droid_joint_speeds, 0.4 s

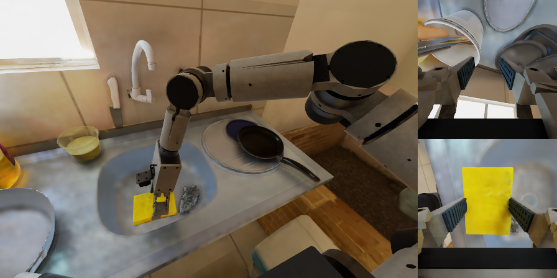R joints 28 104 147 50 -44 62 -34, 416 -15 67, 2 25 -97, 100 -9 0, 63. L joints -130 33 111 -66 58 -82 7, 413 778 289, 49 13 -86, -41 91 -9, 41. Base. Head -24 39. Camera 159 -19 484, 69 -35 -63, -39 -92 8

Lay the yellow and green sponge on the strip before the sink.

[0.27, -0.15, -0.18, 0.86, 0.09, -0.51, 0.09, 0.71, 0.00, 0.01, 0.02, 0.00, -0.01, 0.01, 0.01, 0.44, 0.000, 0.000, -0.003, 0.00, 0.00]
